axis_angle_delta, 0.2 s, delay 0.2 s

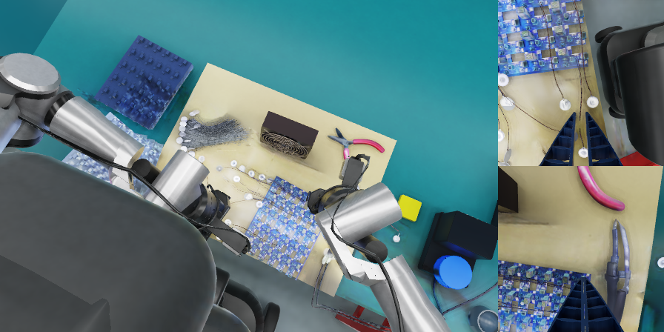R 314 -241 26, 21 2 -98, 9 -100 0, 0. L 170 -17 16, -5 -25 -97, -98 20 0, 12. Camera 147 -111 893, 20 9 -98, 41 -91 0

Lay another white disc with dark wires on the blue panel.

right position: -0.2 0.0 -0.2; rotation: -0.01 0.99 -0.12 0.4
left position: -0.1 0.0 1.4; rotation: 0.05 0.46 0.89 0.1; gripper: 1.3
